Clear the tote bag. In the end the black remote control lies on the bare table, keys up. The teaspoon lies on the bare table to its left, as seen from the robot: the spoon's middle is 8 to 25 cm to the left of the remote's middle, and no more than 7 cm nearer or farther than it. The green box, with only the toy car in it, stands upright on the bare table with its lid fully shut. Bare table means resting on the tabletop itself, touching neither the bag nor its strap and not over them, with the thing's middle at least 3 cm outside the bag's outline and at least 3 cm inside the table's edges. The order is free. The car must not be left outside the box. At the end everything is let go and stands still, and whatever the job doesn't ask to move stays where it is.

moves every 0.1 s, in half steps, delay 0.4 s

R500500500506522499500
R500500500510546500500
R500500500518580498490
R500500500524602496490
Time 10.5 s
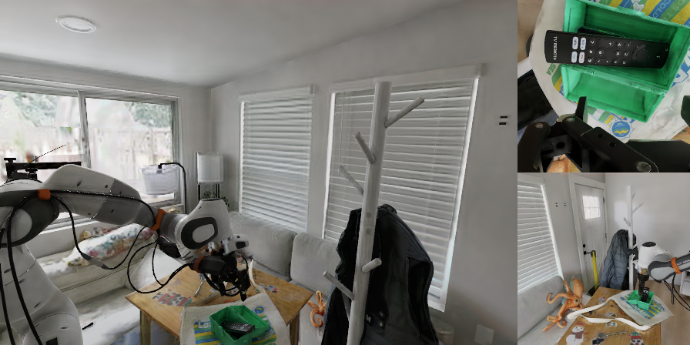C509 R483640444522597497419520555089e374544379

R500500500528618495487
R500502500530624497495
R500502500530626497490
R500502500530628497495
R511500485523602503493
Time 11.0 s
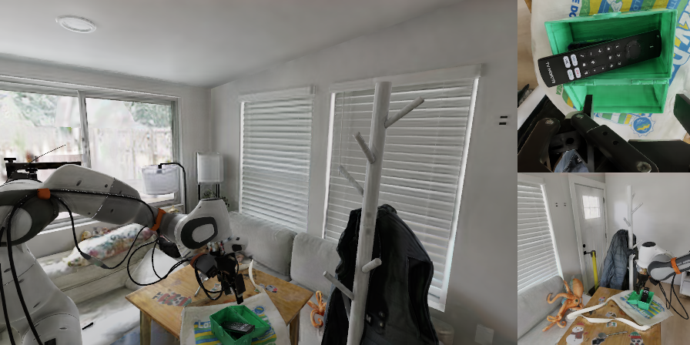C509 R483640444522597497448515584078e373544380

R521496468518578508500
R532494451513560513500
R538490444510554518500
R542492443509550522500
R541494447509548522500
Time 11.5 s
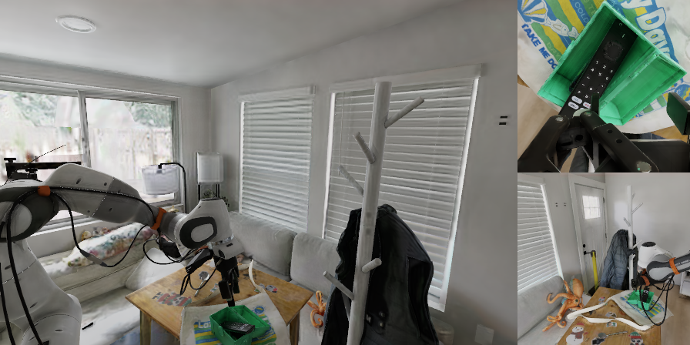C509 R484640443521598498523497597066e372544382

R533498465506534517500
R528502471506532515494
R521506476504530516494
R519506477504530516500
R516502482503524514500
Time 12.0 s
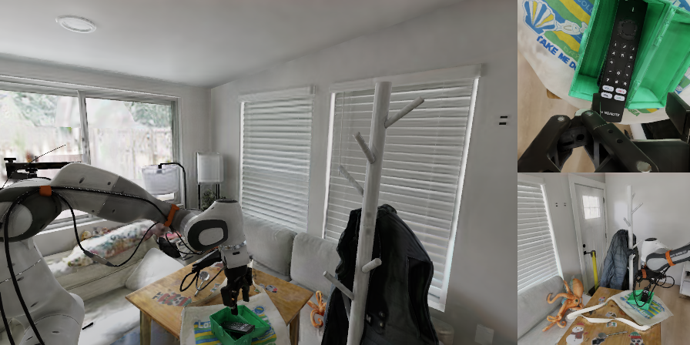C509 R490639431512599499551495586066e376544384

R513504487503518512500
R510506489502516510500
R508508492502514510500
R508510490502514510500
R508510490502514510500
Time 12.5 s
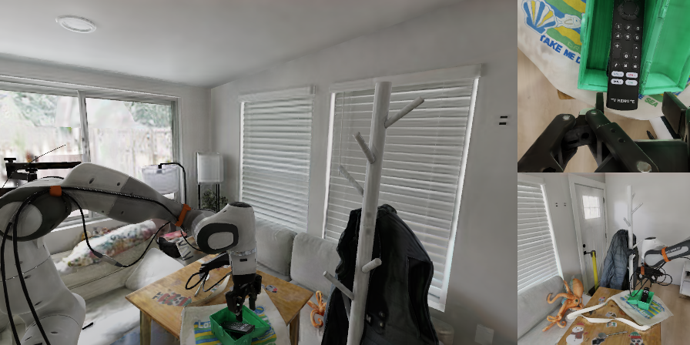C509 R493641427506600499562497578059e381544386

R506508490502512510500
R505504495502510508500
R503500497501508506500
R502496500501506506500
R500494500501504506500
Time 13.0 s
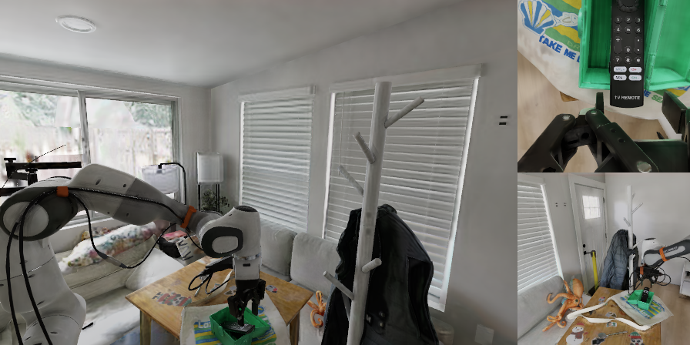C509 R495644425503600500567498574059e383544386

R500494500501504504500
R500494500501504504500
R500496500
hold
hold
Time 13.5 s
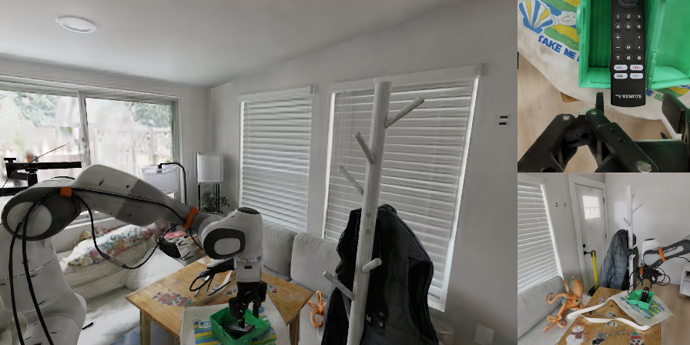C509 R495644425502600499568499573059e385544387

hold
hold
hold
hold
hold
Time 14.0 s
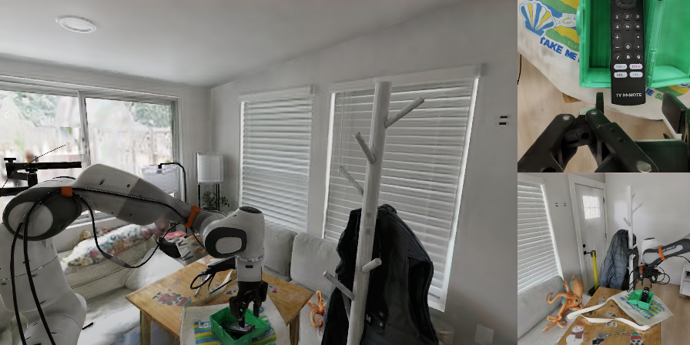C509 R496644424500600500570500572059e386544387

R498512499
R497524497
R497534497
R497540497
R500536498
R502532500
R502522500503500495460
R502514500503500495460
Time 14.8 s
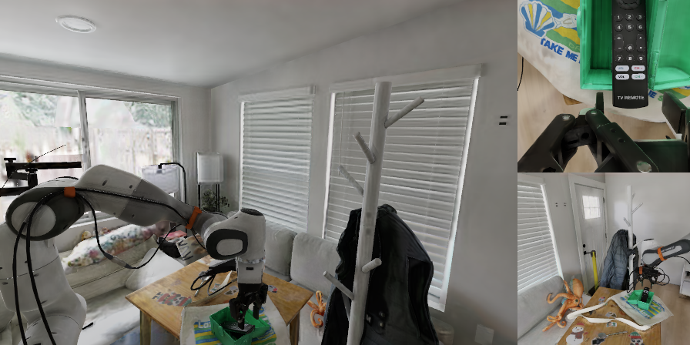C509 R495647424498600499570502572059e387544388

R500510500503498495460
R500508500503498495460
R500508500503498495463
R500508500503498495463
R500508500503498495463
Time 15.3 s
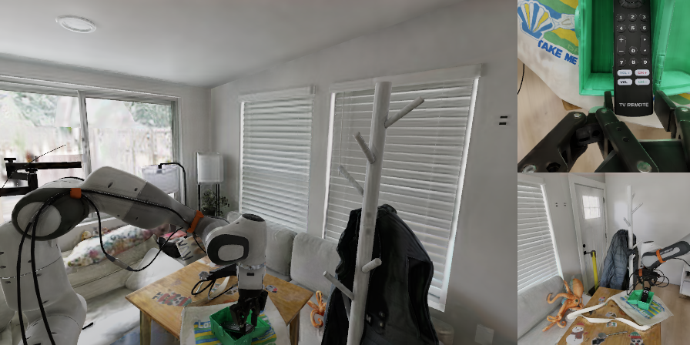C509 R495650424498600499570502571037e388544388

R498508499
R498506499
R498506499
R498506499
R499482496
